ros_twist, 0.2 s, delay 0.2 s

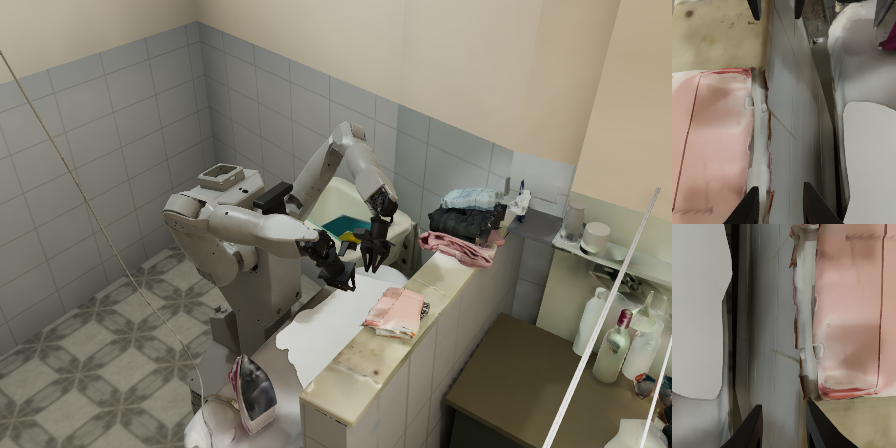R 579 -244 436, 27 39 -88, 96 1 29, 22. L 578 -122 425, 22 -72 -65, -95 -1 -31, 22. Base. Camera 1289 -1367 1572, -46 68 -56, 83 56 0

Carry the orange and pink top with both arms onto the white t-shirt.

right_twist: {linear: {x: -0.045, y: -0.006, z: 0.055}, angular: {x: 0.02, y: -0.27, z: -0.03}}
right_gripper: {position: 0.024}
left_twist: {linear: {x: -0.023, y: 0.012, z: 0.050}, angular: {x: -0.05, y: -0.25, z: 0.06}}
left_gripper: {position: 0.024}
cmd_vel: {linear: {x: 0.000, y: 0.000}, angular: {z: 0.00}}
